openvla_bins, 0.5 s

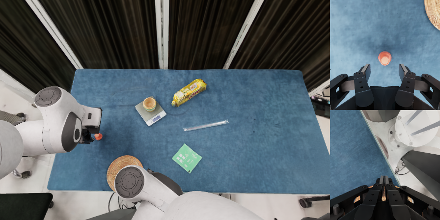R -79 295 734, 1 40 92, -48 80 -35, 1. L -306 94 804, 1 40 92, -1 92 -40, 52. Camera 843, -1 -40 -92

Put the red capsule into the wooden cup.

128 128 128 128 128 128 0 129 133 143 128 128 128 156
